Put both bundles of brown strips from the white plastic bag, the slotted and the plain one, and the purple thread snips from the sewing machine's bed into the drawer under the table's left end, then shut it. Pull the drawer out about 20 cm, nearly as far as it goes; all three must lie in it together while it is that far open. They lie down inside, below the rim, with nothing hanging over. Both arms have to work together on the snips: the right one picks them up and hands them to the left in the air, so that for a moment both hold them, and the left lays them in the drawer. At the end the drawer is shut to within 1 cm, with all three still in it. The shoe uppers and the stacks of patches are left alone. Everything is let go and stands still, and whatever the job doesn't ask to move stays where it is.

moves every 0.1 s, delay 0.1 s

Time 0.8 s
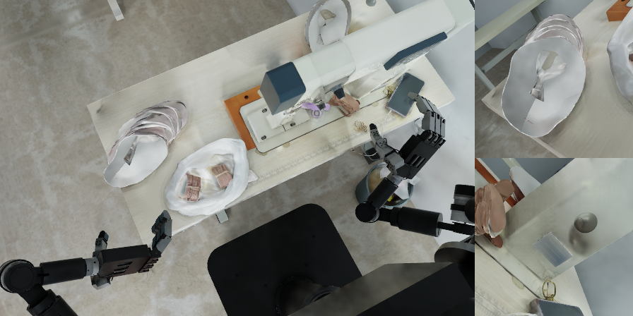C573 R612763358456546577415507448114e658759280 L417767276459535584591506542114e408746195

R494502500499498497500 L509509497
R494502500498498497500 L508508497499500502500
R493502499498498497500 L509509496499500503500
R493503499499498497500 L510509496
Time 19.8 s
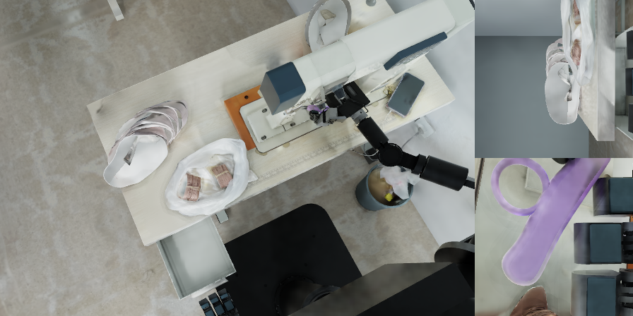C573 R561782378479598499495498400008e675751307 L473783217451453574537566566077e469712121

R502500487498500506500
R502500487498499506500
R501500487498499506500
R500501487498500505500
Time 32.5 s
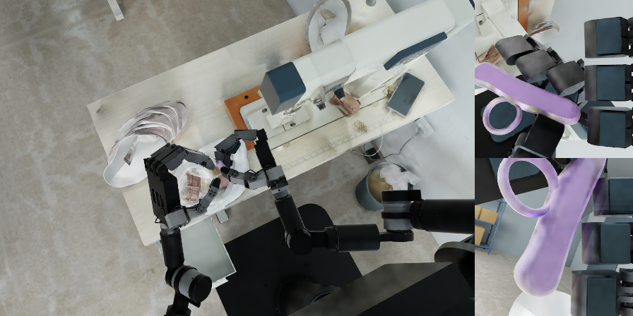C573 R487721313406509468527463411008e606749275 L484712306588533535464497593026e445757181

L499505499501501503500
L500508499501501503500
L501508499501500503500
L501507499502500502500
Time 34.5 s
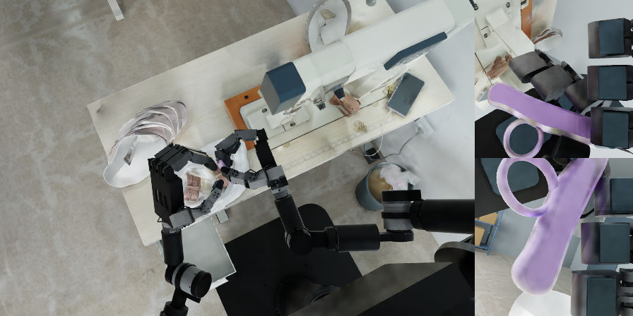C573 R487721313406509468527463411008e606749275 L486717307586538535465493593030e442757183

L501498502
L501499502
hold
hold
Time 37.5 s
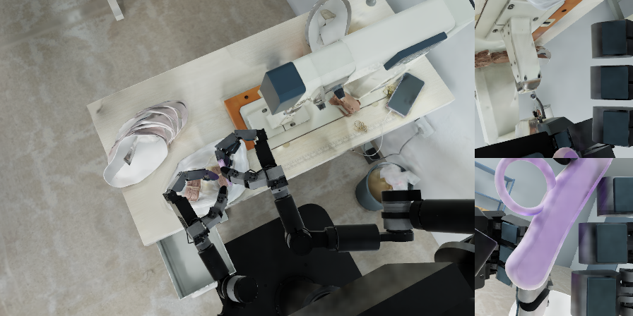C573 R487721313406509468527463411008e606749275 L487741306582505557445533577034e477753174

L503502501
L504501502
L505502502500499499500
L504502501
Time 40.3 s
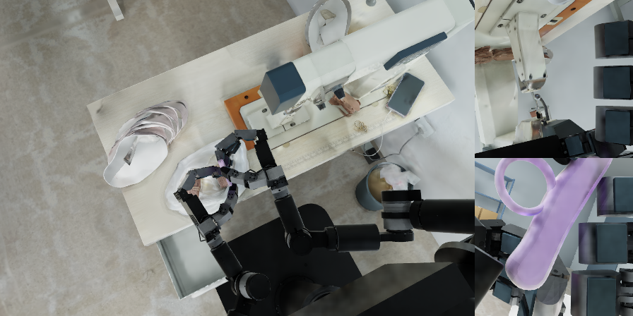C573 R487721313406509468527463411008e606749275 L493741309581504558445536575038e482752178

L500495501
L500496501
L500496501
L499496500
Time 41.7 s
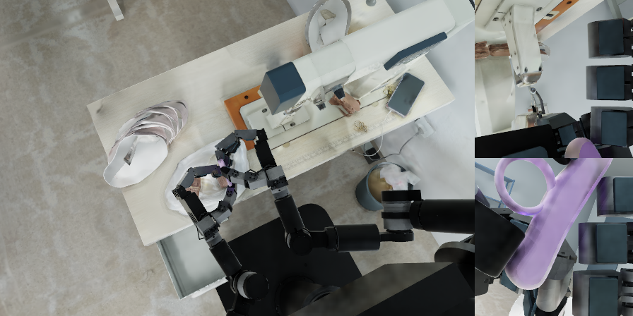C573 R487721313406509468527463411008e606749275 L492737310581504558444536575027e481752178

L501498500500500500492
L500499500500500500489
L500500500500500500488
hold
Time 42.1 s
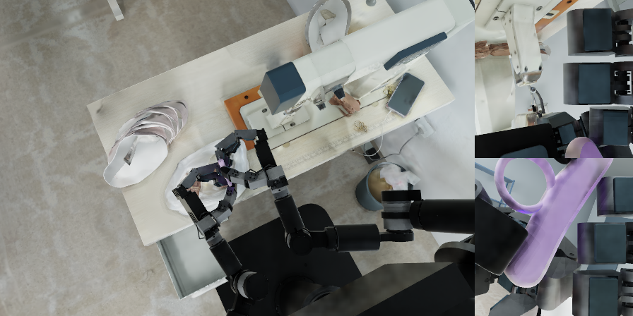C573 R487720313406509468527463411009e606749275 L493737310581503558445536575009e482752178

hold
hold
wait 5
R500500498500500500523
R501500497500500500523
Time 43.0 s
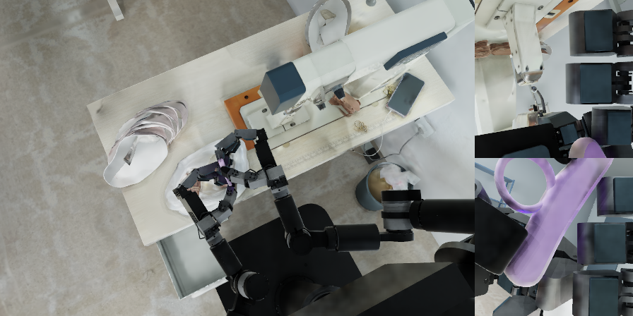C573 R487720313406509468527463411025e606749275 L492737310581504558444536575009e482752178

R502499496501500500521
R502498495500500500514
R505496498500500500507
R507494501
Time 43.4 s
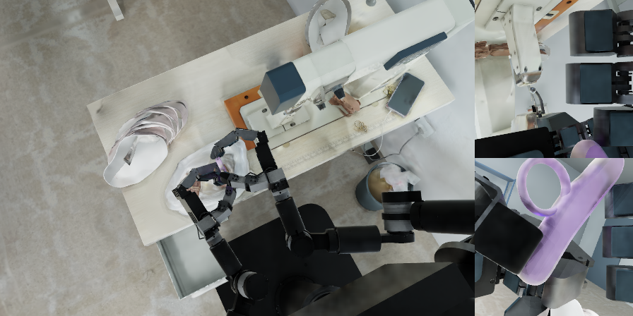C573 R488719311406509467528464411050e608750275 L492737310581504558444536575009e482752178

R514489504
R520484505e516509509
R527480499507500499506e521511515
R532478494514500499506
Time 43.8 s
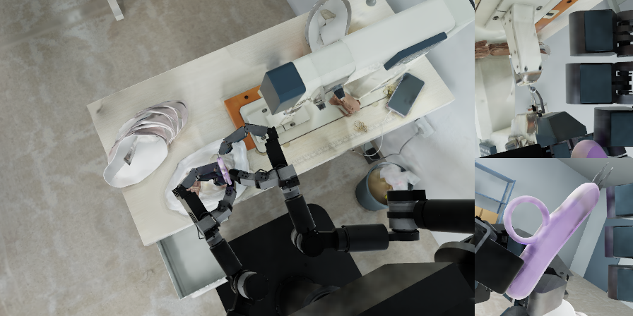C573 R496712312406512468527468409056e614753277 L492737310581504558444536575009e482752178

R533478493516501499506
R533479492516501498506
R533478492516501498507
R532479492516501498505
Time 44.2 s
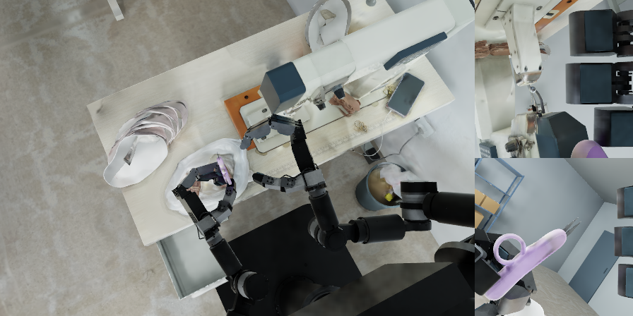C573 R511702308406521473525490404068e626758285 L492737310581504558444536575009e482752178

R532479492516501498506
R533478492516501498506
R533478492516501499506
R533478491516501499505
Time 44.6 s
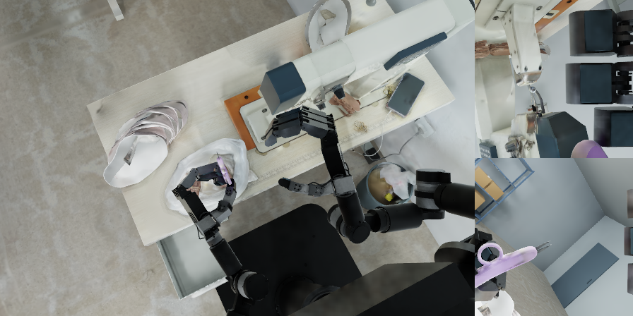C573 R525692305406528481523513404079e637759293 L492737310581504558444536575009e482752178

R519488496509501499500
R504499499
hold
hold
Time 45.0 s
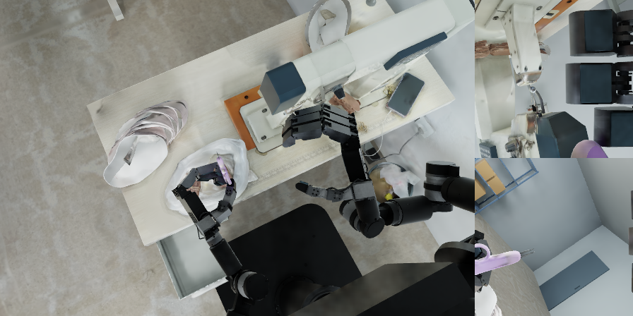C573 R530689303406530484523521405080e642759297 L492737310581504558444536575009e481752177

hold
L501500499500501501500e498501500
L505502498500503504500e490503499
L511505496500505508500e479506499
L516508493500508511500e468508498
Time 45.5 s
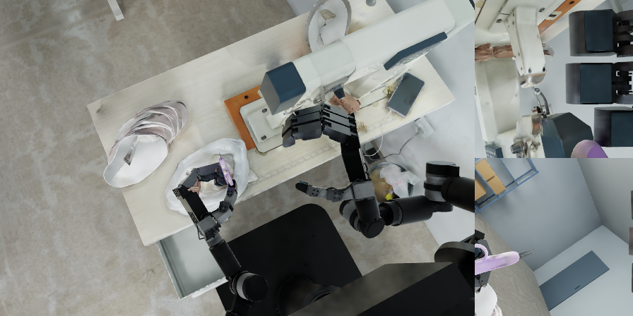C573 R530689303406530484523521405080e642759297 L495738309583509555446532577009e476753177

L518512489500511515500e458509498
L519518485499512519500e449508498
L519524480499513521500e442505500
L516531476499515523500e436500502
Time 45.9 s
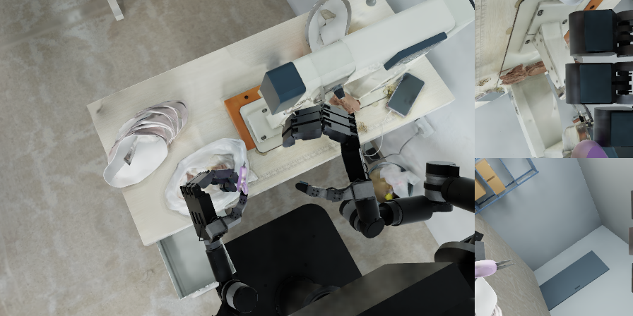C573 R530689303406530484523521405080e642759297 L503745302586532540453520586009e456755177

L511539471498516525500e431494504
L503546467497515527500e429487505
L493551464496515528500e428480506
L482554461496515529500e429472508
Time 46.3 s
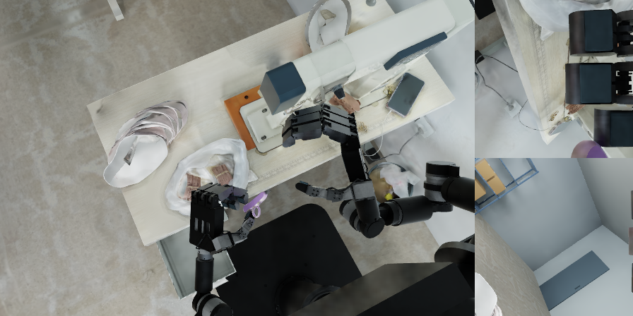C573 R530689303406530484523521405080e642759297 L505765289573566519468508595009e427750179

L471555459496514529500e433465509
L461553459495512529500e438460509
L452549460495511528500e444455509
L447543461494510526500e452453508
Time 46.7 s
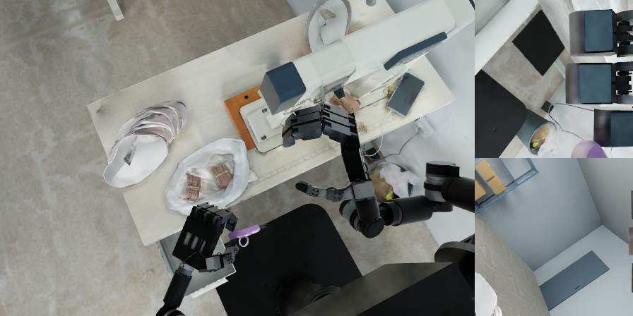C573 R530689303406530484523521405080e642759297 L490787271540592502484504599009e401735182

L444536464494509525500e459453507
L444529467495508522500e467455506
L448522472496506518500e475460506
L456515477496504515500e481466504
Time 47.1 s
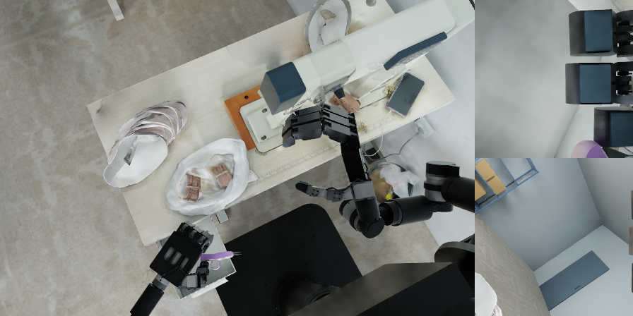C573 R530689303406530484523521405080e642759297 L467801257507599492494508599009e386718185

L467509484497503511500e487475502
L481505490498502506500e493485502
L492502496e497494501
hold
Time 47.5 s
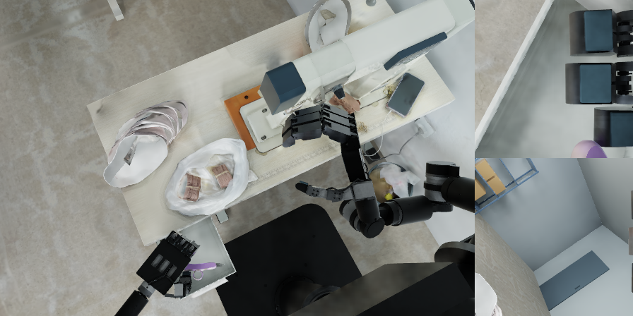C573 R530689303406530484523521405080e642759297 L458803252496599489496510599009e381710186

hold
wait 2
L498505499
L497510497
L497511497
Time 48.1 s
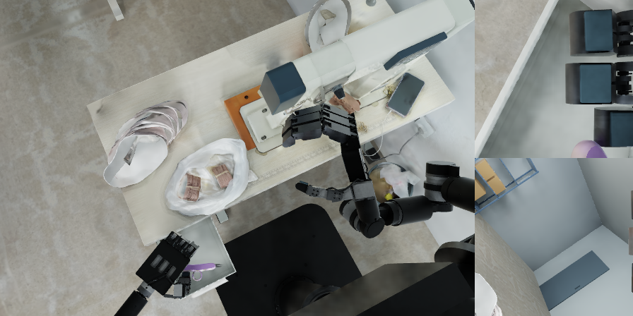C573 R530689303406530484523521405080e642759297 L457806252496599489496511599009e382711186

L497511498
L499512499
L500513500
L500512500
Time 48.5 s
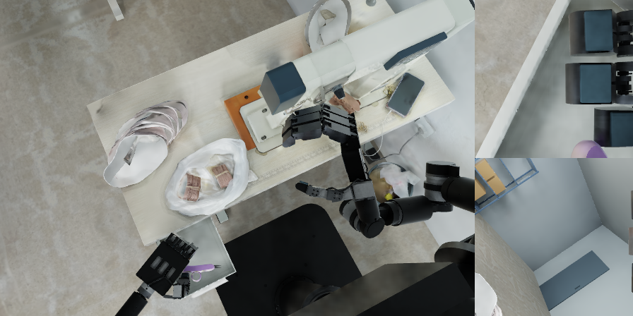C573 R530689303406530484523521405080e642759297 L456811251496599489496511599009e384714185

L500512500
L501512500
L501512500
L500512500
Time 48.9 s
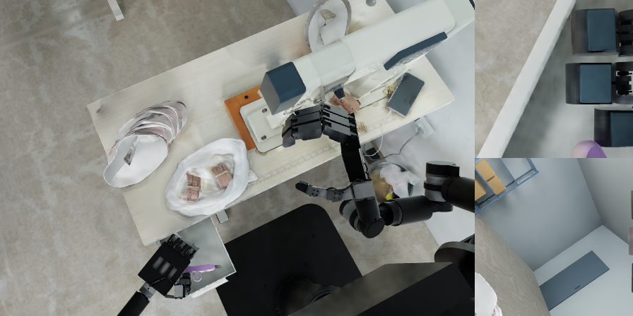C573 R530689303406530484523521405080e642759297 L456816251496599490496510599009e386719185

L500512500
L500511500
L500510500
L500509500
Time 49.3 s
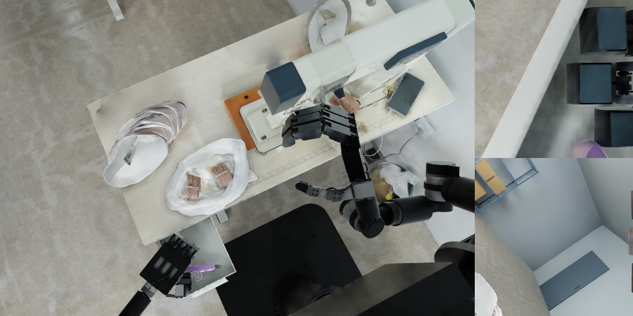C573 R530689303406530484523521405080e642759297 L456821251496599489496511599009e389723185

L500507500
L501503500501501500525
L500501500501501500525
L500500499500500500517
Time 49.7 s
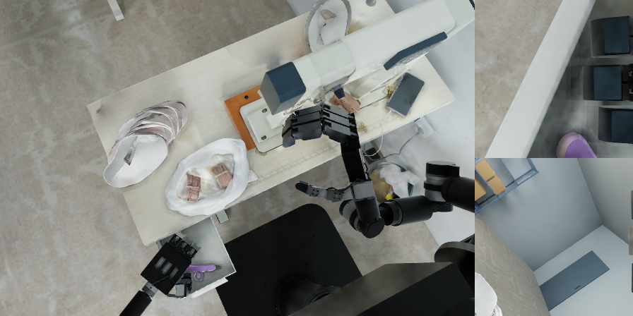C573 R530689303406530484523521405080e642759297 L456823251496599490497510599034e390724185

L500499498500500500511
L500498498500500500505
L500497499
L500490500
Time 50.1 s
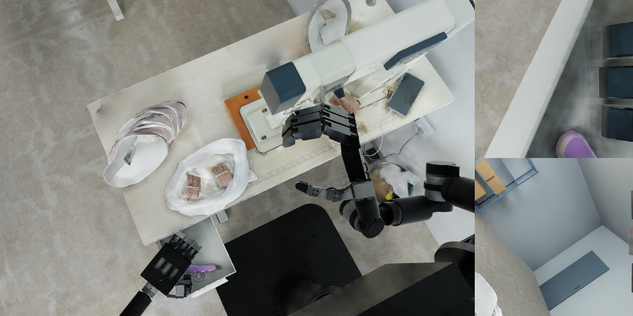C573 R530689303406530484523521405080e642759297 L456822251496599491496509599047e389723185

L500484500
L499475499
L499467499
L499458500499500500516
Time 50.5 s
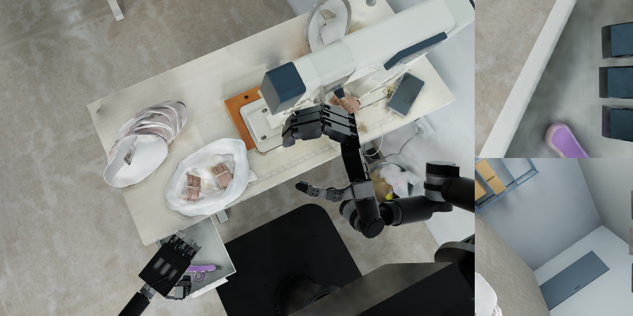C573 R530689303406530484523521405080e642759297 L457811251496599491497509600047e384714185

L499451499499500500516
L496449504
L493451510500499500500
L490459517500498500500
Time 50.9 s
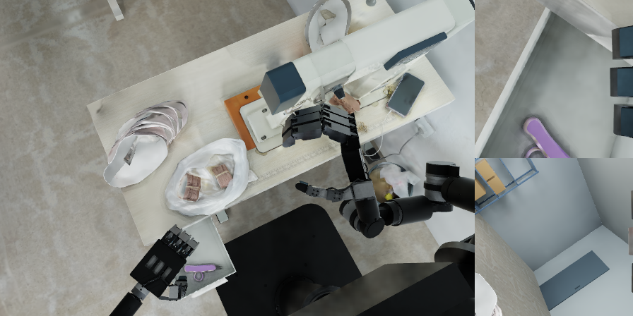C573 R530689303406530484523521405080e642759297 L455789253497599490496509599061e378698187

L488465521500498500500
L490481518500498501506
L493496514500498501506
L494500513
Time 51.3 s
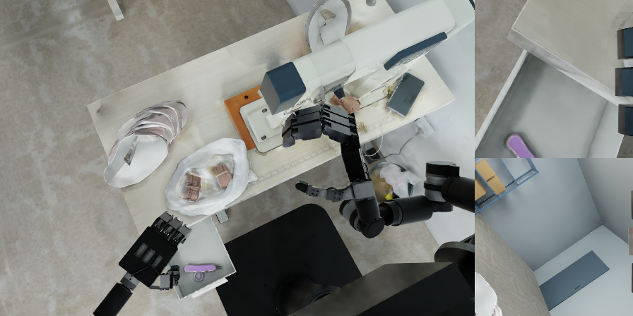C573 R530689303406530484523521405080e642759297 L452781260496599490493510599067e375689188

L494500512500499500500
L494499513
L497499507
L497500508501498500500
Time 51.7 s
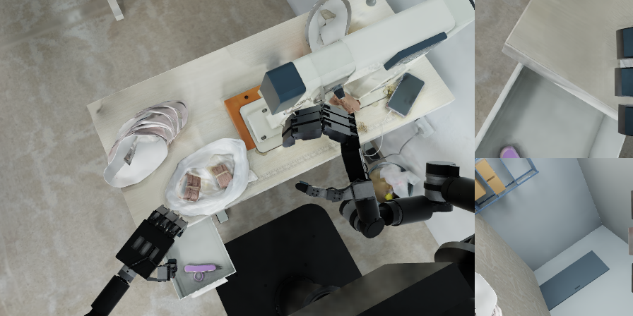C573 R530689303406530484523521405080e642759297 L449780265496599490492510599066e376690188

L495500511
L495500512500498500500
L495500513
L495500513500498500500
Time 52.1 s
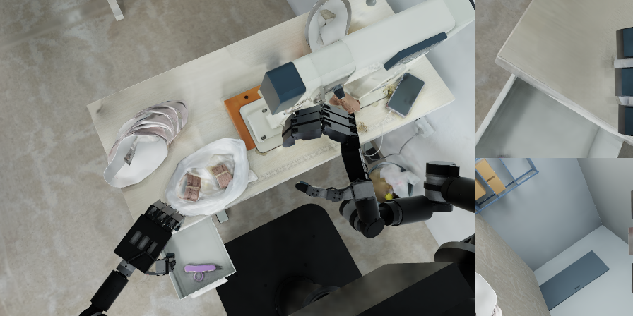C573 R530689303406530484523521405080e642759297 L447781270497599490489510599067e376692189

L496500508
L497500508500498500507
L496500512500497500507
L496499513500497500500
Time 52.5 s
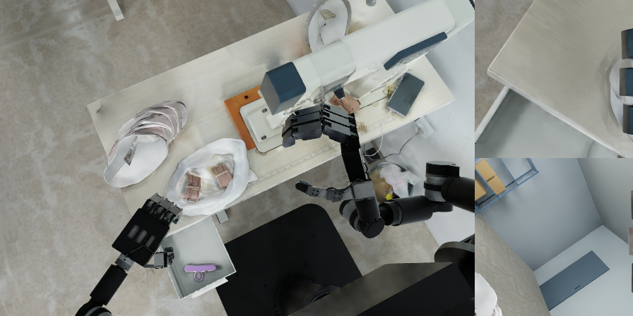C573 R530689303406530484523521405080e642759297 L446781274497599490486509599073e376693189

L495500512501497500500
L495500513501497500500
L498500508
L498499508500497500500
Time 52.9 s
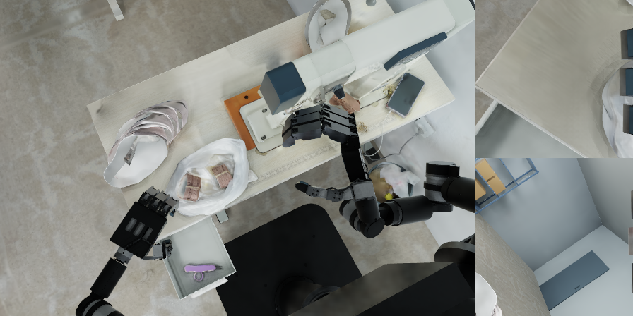C573 R530689303406530484523521405080e642759297 L444780279497600491482508598072e377696190

L497500512500495500500
L497500513500494499500
L497500513500494499500
L497500513500495500500
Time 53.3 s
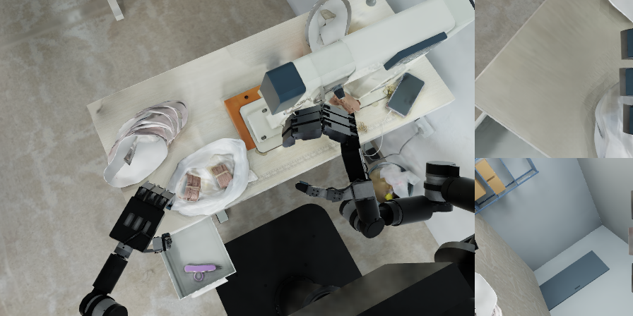C573 R530689303406530484523521405080e642759297 L442781285497600491473508596072e377698191

L499499508500497500500
L500499508501495500506
L500500512501491500506
L501499513500490499500
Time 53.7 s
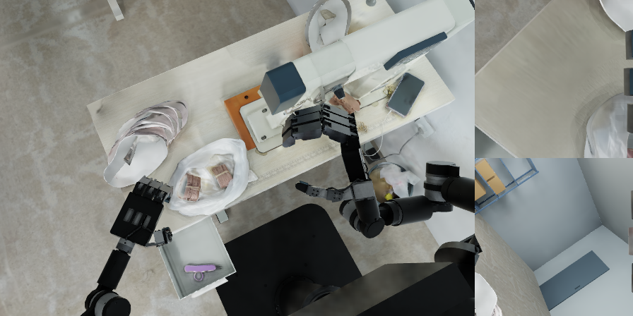C573 R530689303406530484523521405080e642759297 L441781289496600492465506594078e378701192

L501499511500492498500e503507510
L502500511501490499500e504510512
L503498515502487500500
L505498511501489498500
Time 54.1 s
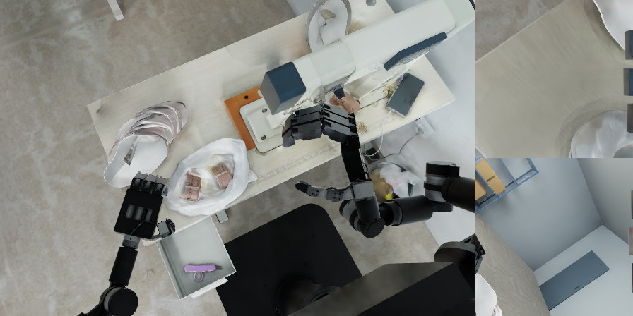C573 R530689303406530484523521405080e642759297 L442781294498600493451505587077e381707196

L506500510501488499500
L506500511501485500500
L506500507501490499500
L507500507501490499500
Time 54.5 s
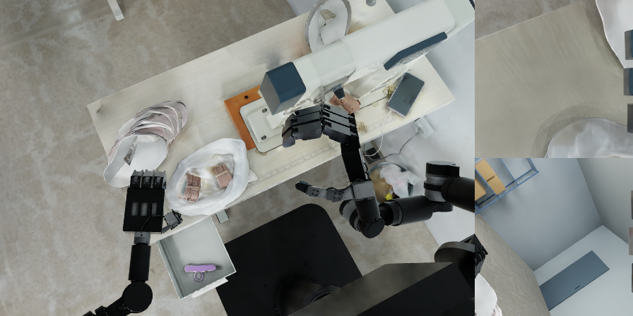C573 R530689303406530484523521405080e642759297 L444781298500600494437504577077e386717201

L509500509501485500500
L508500506501490499500
L509500506501491499500e518519517
L510500509501486500500e528526521
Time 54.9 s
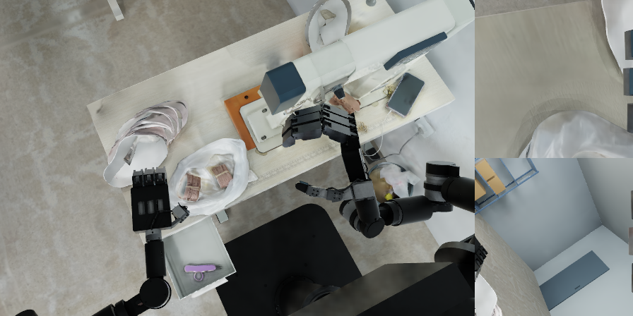C573 R530689303406530484523521405080e642759297 L446781302499600496422502562077e395729207

L509498508502489500500
L510499507501491500500
L510499508501488500500
L511499507502489499500
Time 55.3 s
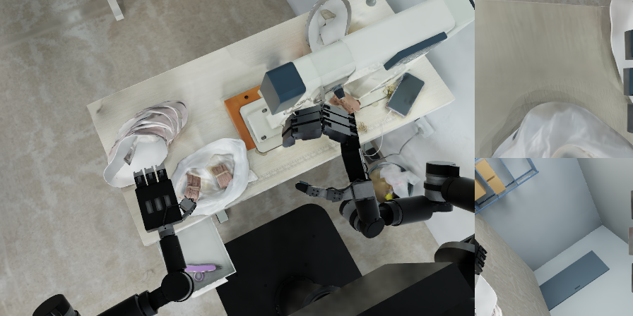C573 R530689303406530484523521405080e642759297 L450780305500600497414501550077e406737212

L511497507501490499500
L510495508501489500500
L511494508501490500500
L508495505501493500500e522507512
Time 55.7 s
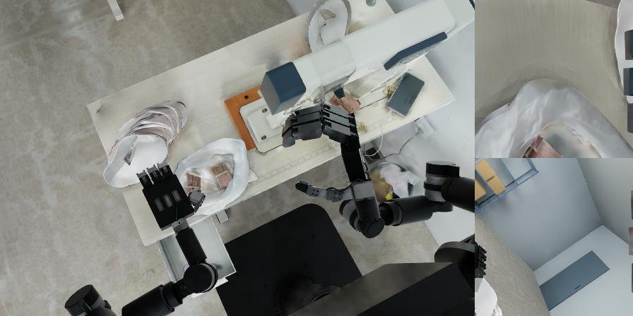C573 R530689303406530484523521405080e642759297 L454779308500600498407500536077e421745218

L512490509502489500500
L517485514502484500500
L523482517502483499500
L523482517502483500500
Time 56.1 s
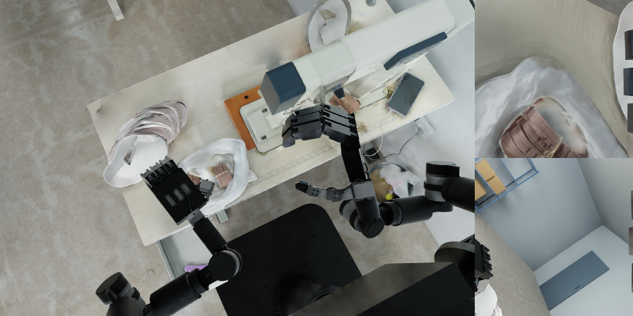C573 R530689303406530484523521405080e642759297 L460774313499600500401499516078e441747226

L524480519502483500500
L525478520502482500500
L515486512502490500500
L505495503
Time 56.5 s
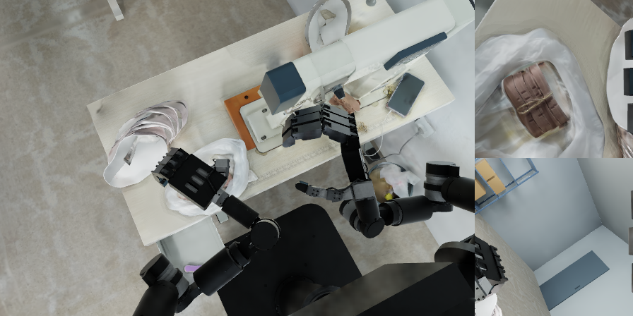C573 R530689303406530484523521405080e642759297 L469766321498600504400499494078e462744235

hold
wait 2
L499505497499500502500
L499510494498500503500
L499511492497500504500
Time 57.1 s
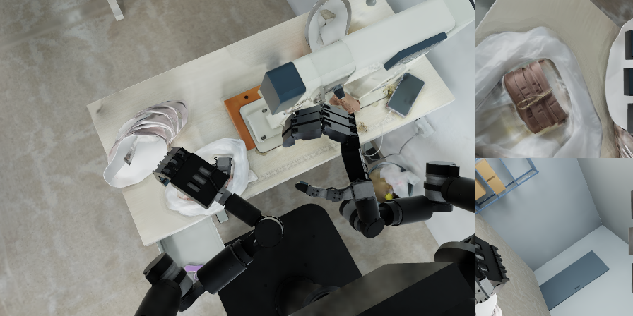C573 R530689303406530484523521405080e642759297 L468768319496600502400496494078e465744235

L499511492497499504500
L499511493498499504500
L499511493498500504500
L499511493498500504500
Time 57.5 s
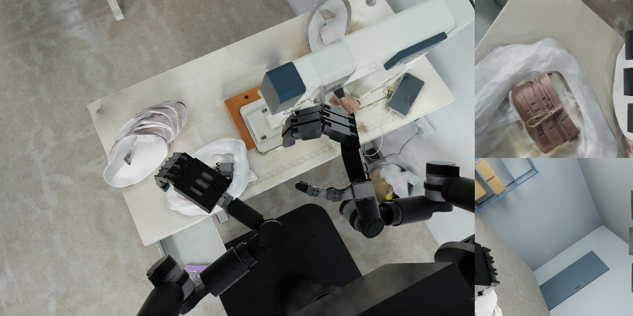C573 R530689303406530484523521405080e642759297 L467773316490599498401490493078e466744234

L500511492498500505500
L500511492497500505500
L499511493497499504500
L499511493498499504500
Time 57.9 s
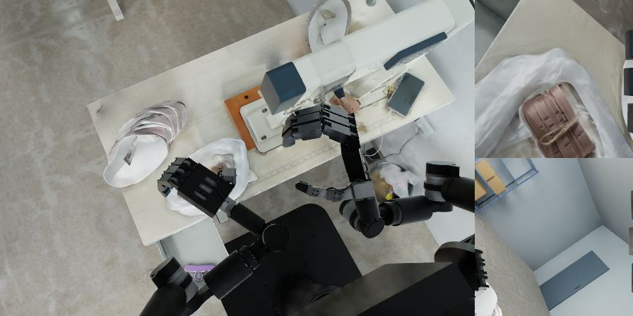C573 R530689303406530484523521405080e642759297 L467778313483598493402483493078e468745232

L499511493498500504500
L500512496
L500513498
L500513498
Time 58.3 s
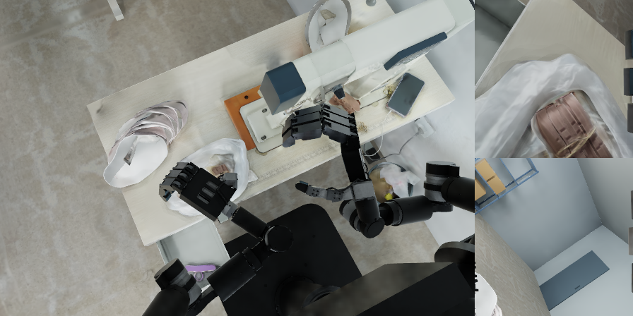C573 R530689303406530484523521405080e642759297 L467784310480598492402479493078e470745231

L500513499
L500511500
L500510500
L500508501499500501495
